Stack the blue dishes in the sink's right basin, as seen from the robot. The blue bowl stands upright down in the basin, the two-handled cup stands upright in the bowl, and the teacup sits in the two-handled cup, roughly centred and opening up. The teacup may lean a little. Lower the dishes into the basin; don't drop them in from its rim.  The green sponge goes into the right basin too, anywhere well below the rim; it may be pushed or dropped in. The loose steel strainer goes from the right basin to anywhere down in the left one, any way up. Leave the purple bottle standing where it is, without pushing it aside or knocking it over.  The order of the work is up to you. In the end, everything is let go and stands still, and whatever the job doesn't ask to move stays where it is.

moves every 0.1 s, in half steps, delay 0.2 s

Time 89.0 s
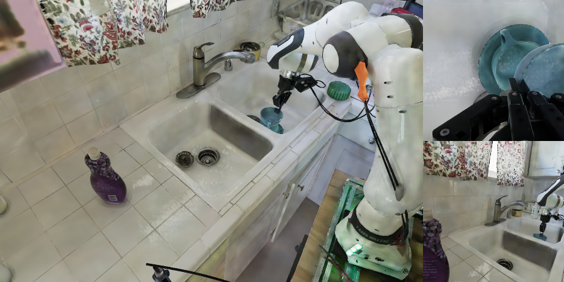C547 R574707489485597483431477431005e592579399

R501502506
hold
hold
hold
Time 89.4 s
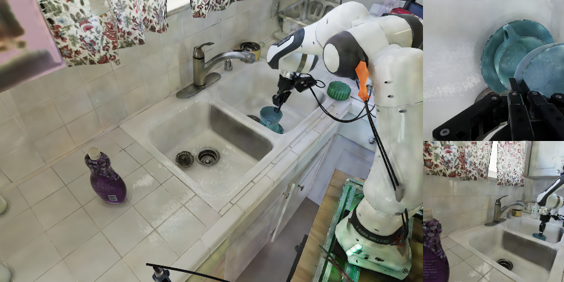C547 R573707490484598485431478431005e592579399

hold
R500522498500498498496
R502540498502498496496
R502552498
R502542498
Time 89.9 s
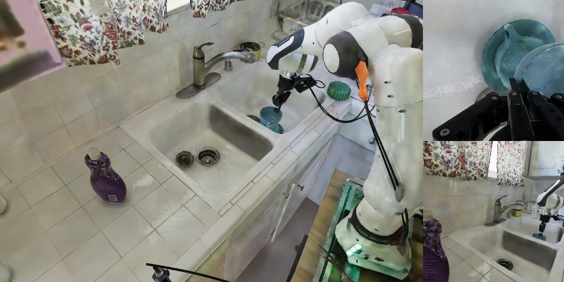C547 R573708490485598485431478430005e592580400

R502536498
R502528500502500498496
R500522502
R500520500
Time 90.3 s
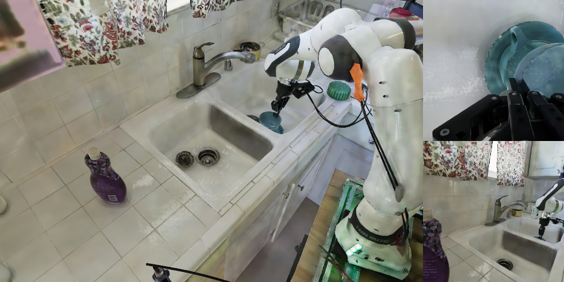C547 R574715490486598485431480430005e591583402

R500518500
R500518500
R502518500
R502516500
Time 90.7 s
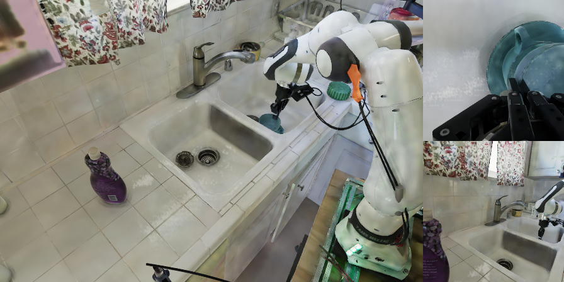C547 R574719490487598486431481430005e590584403

R500512502
R500506502
hold
hold
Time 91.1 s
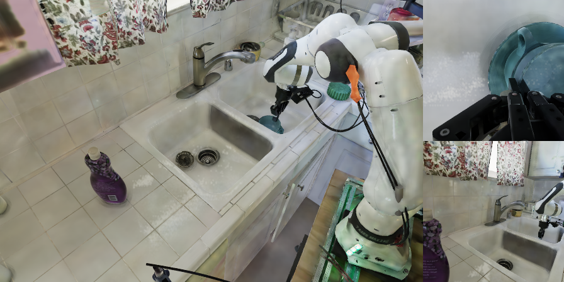C547 R574721490487598486431481430005e590585403

hold
R500500502500500500526
R500500502500500500526
R500500502500500500523
R498500502500500500514
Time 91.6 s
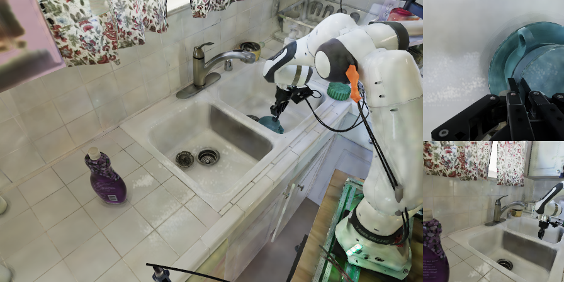C547 R574721490487598486431481430012e590586403

hold
hold
hold
hold
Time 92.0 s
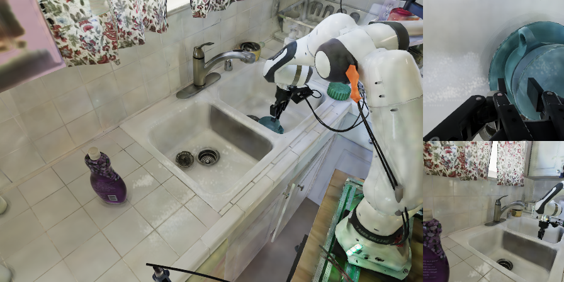C547 R574721490487598486431481430031e590585403

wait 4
R504458502
R506418503
R520386504500514498500
R538366498500526496500
R553372491501540494500
R560388480501548492500
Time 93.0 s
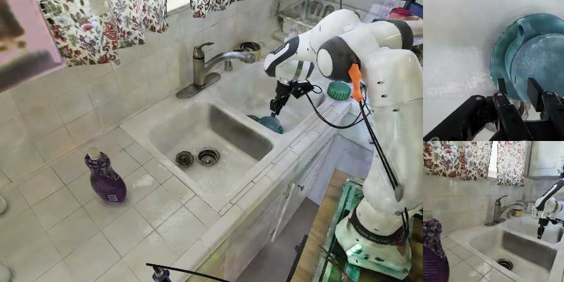C547 R574713493485598488430481431031e591583402

R561412470499554492500
R559428464499556490500
R557440467499556490505
R555446469501556490505
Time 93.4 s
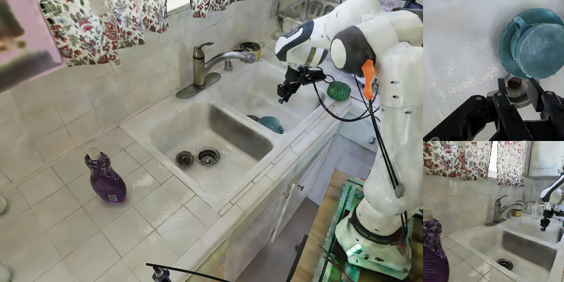C547 R581698496483598494416483449031e595575396

R554450473503558490507
R556454475503558490500
R554456475503558490505
R554458475503558490500
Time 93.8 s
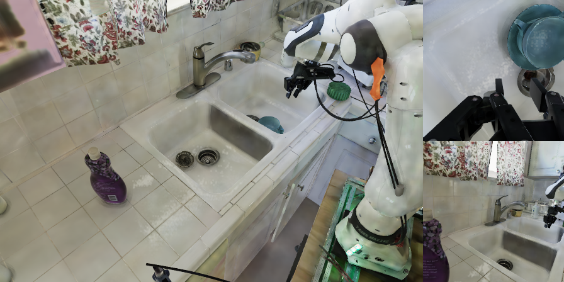C547 R589690496485599499405485474038e597570390

R554460475501558490505
R554462477501558490500
R554464477501558490500
R556464479501558490500
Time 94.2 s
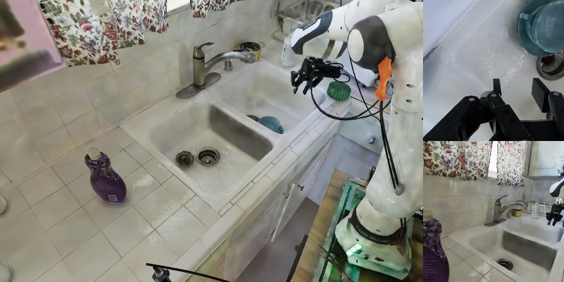C547 R597685496489599504401488502043e599566386

R556466479501558490500
R556468479501558490500
R556470481501558490500
R556470481501558490500
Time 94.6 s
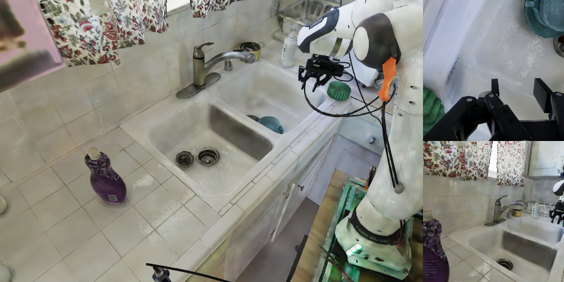C547 R606681496494600507405492530045e600564384

R558472480499558490500
R561472482499558492500
R565474482497558492500
R569474481497558492500
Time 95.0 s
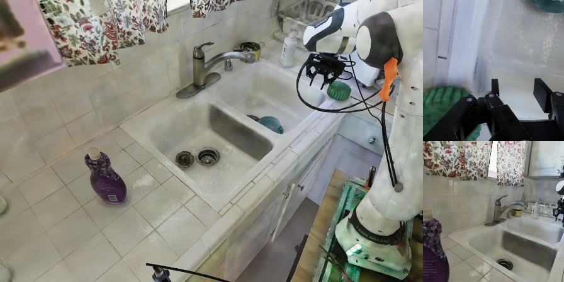C547 R614677496500600508417496555045e601563382

R573476481495558490500
R577476485493558491500
R583478488493558491500
R592482495491558491500
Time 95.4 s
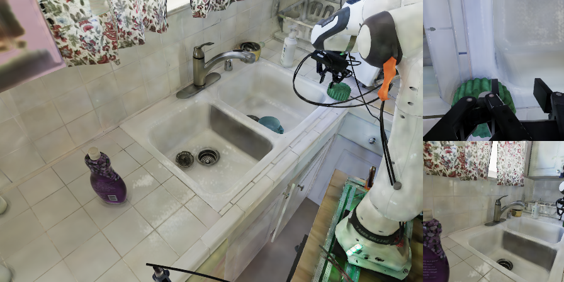C547 R625675496505600508436497576045e602563382

R572490495493544491500
R576496499493538491500
R576500501493534493500
R578500501493534493500
